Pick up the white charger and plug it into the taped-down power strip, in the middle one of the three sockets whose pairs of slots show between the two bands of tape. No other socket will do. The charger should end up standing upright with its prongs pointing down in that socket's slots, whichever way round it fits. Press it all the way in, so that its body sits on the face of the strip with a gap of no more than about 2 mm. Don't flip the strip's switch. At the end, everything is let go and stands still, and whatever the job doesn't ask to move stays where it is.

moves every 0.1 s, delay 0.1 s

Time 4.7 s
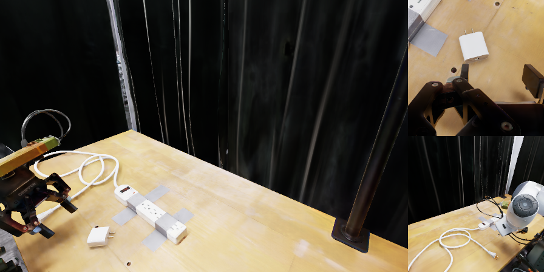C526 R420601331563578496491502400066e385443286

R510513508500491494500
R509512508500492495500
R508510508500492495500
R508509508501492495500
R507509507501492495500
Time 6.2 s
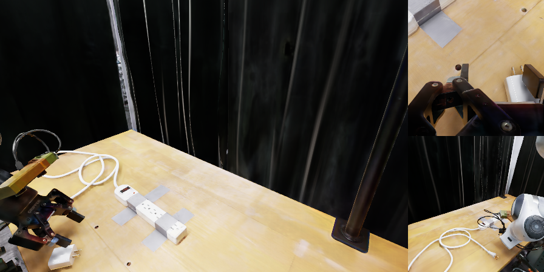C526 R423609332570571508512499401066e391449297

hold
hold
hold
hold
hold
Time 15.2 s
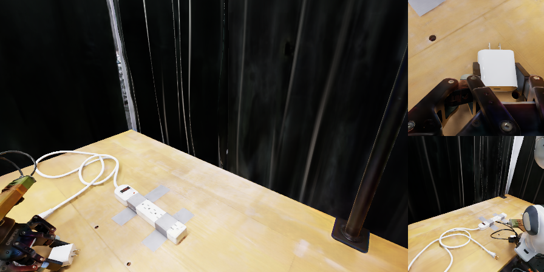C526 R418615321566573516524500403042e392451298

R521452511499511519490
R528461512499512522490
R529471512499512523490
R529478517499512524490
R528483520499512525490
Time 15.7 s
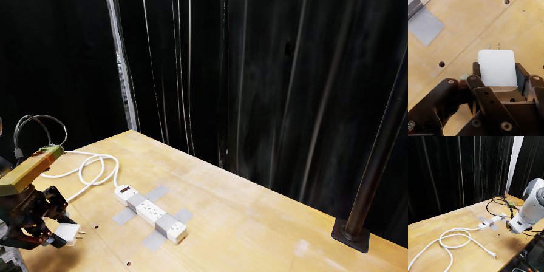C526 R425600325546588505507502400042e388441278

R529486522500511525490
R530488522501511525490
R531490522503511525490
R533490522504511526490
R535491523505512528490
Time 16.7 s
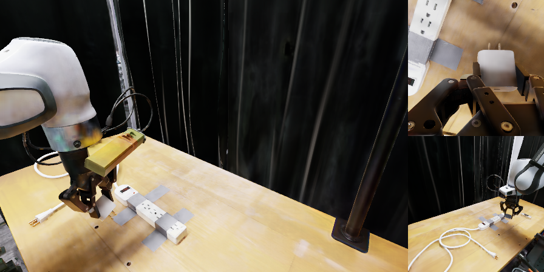C526 R443591335496600504473503404042e393442275

R532510536512513533490
R531514532511511530490
R529516530510511528490
R528515529510511527490
R527516527511511525490
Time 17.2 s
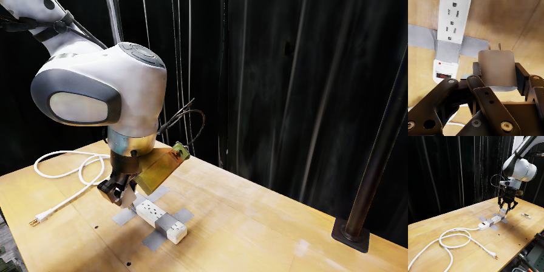C526 R451591343468593518456502410042e405447279

R525517525511510523490
R521517521510508520490
R517518519510506516490
R514516517509505514490
R511515516509504512490
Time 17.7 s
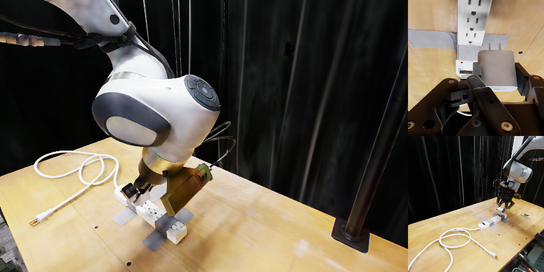C526 R459594348451581533444500417042e419455282

R510514514508503511490
R510513513508503510490
R510513513508503510490
R508511511508503509490
R506510510507502507490
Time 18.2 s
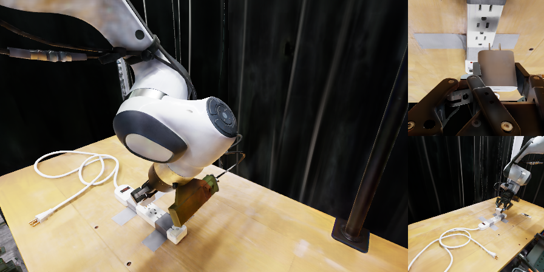C526 R461596351447575539440499420042e425459282

R505508508506501505490
R503506508505500504490
R503505507505499504490
R503505507504499504490
R503506505504500504490
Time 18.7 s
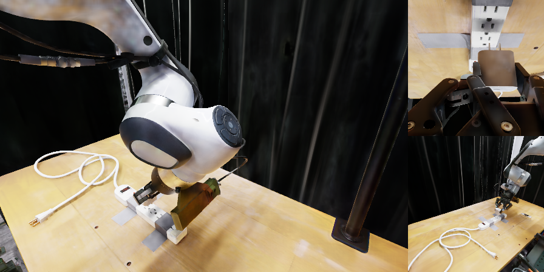C526 R461597352445573541439499420042e427462282

R503506503503500503490
R502504501
hold
hold
R498497501
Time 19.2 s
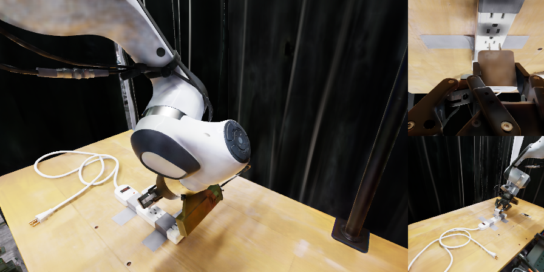C526 R463599353443570543439500421042e431465282

R498498500
R498498499
R499499498
R499499498
R499499498
R499499498
R499499498
R499502497
R499505497
R499509497
R499512497
R499514497
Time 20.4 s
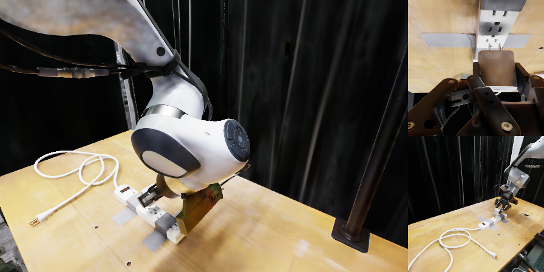C526 R462599353443570543440500420042e431465282

R500517497
R501516498
R502514499
R503512499
R503511500
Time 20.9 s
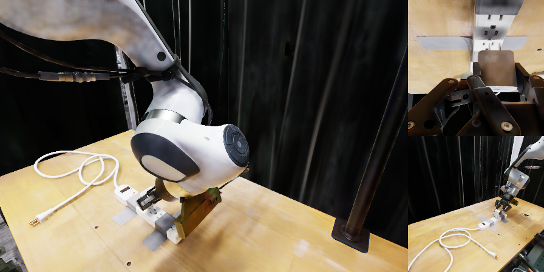C526 R461600352442569543439499420042e431465282

R504511500
R504511500
R503510500
R502507501
R502504501
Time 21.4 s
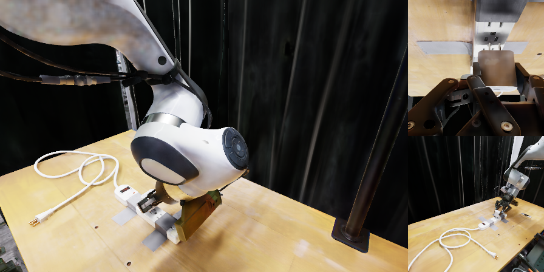C526 R462603352443570543439499420042e432466283

R502501502
R502499502
R502499502
hold
hold
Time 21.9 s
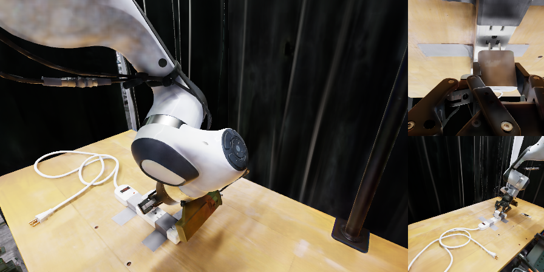C526 R462603352444571543440500420042e432467283

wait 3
R499502500
R499505500
R499505500
R500504500
R500502500
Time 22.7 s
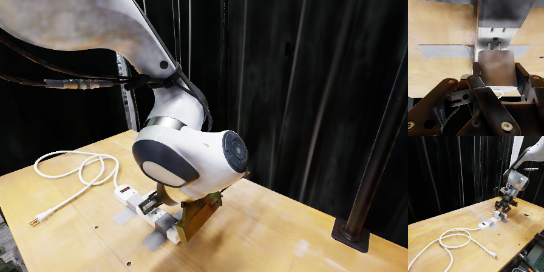C526 R462604353443570543439500421042e433467283

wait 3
R499506499
R499512499
R499514499
R499517499
R499518499
R499520499
R499521499
R499523499
R499524499
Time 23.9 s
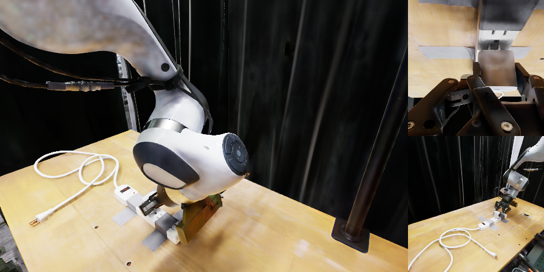C526 R462605353443570544439500421042e433468283

R500525499e513515498
R499526499e514516497
R500525499
R500523499
R500523499
R500525499
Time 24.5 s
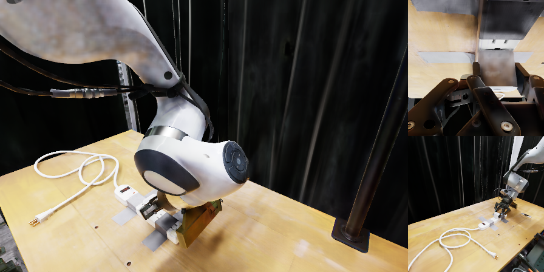C526 R462607353443569544439500421042e435470283

R500527499
R500521499
R500515499
R500508499
R500500499e503499491
Re503499491
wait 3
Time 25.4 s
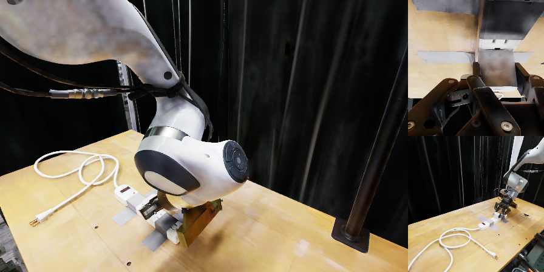C526 R462607353443570544440501420042e435470282

hold
hold
hold
hold
hold
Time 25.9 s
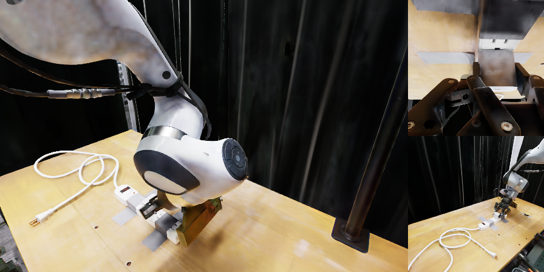C526 R462607353443570543440500420042e436470281

hold
R500500499499501499540
R500499499499501499540
R500499499499501499540
R497496499500500501538
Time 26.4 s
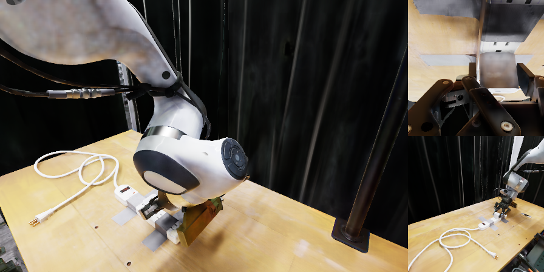C526 R463608353445571543438500421060e435469281

R499482496495499495528
R502469493490499488518
R504455491486499482508
R503444489483499479500
R498454489487499484500
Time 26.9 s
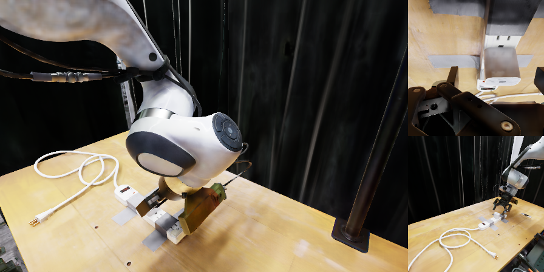C526 R467601353456582535438500421088e429463281

R494469489492499491500
R493486488496499497500
R495498487
R497502489
R497502492
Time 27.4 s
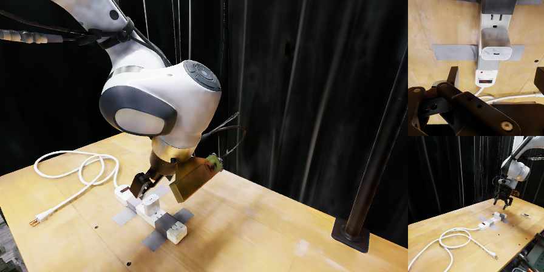C526 R466593351462588530439500421088e419455281

R498500496
R498498499
R498497501
R498497501
R499497500
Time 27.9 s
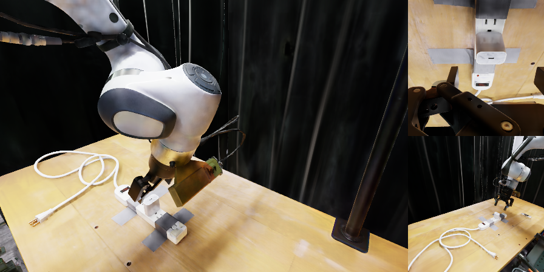C526 R466594350462588529439500421088e419455281

R499497499
R499498499
R499499499
R498499499
hold
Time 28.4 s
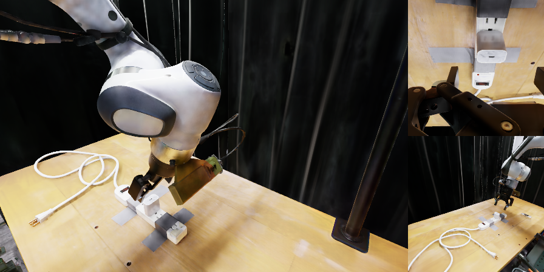C526 R466593350462588529439500421088e419454281

hold
hold
hold
hold
hold
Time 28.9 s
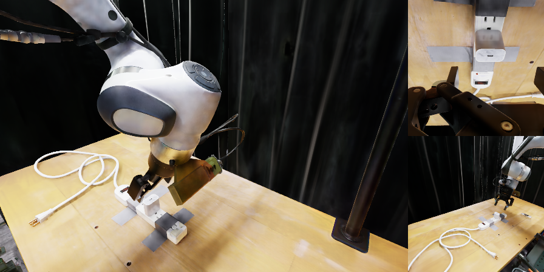C526 R466593350462588528439500420088e419454281

hold
hold
hold
hold
hold
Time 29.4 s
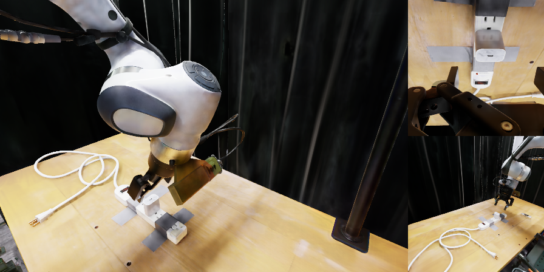C526 R466593350462588528439500420088e419454281

hold
hold
hold
hold
hold
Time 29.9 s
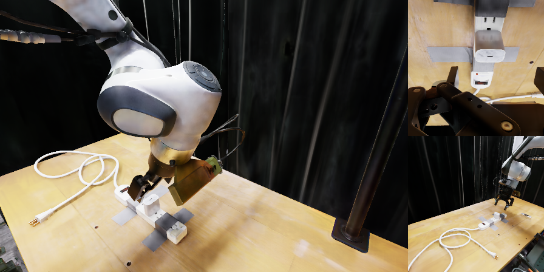C526 R466593350462588529439500421088e419454281

done
